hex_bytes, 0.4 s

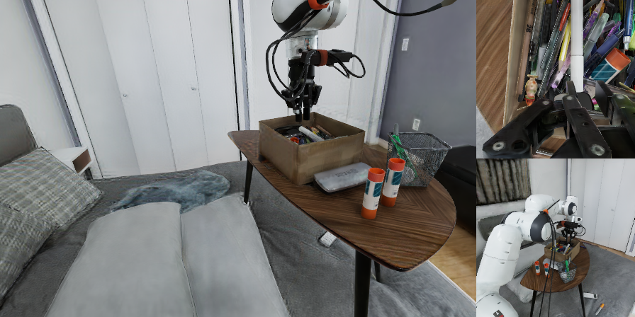R 182 217 737, 4 99 -13, -87 -3 -48, 27. Camera 335, -3 42 91, 100 6 0

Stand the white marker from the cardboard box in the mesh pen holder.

7F080684E8068147FEAFF
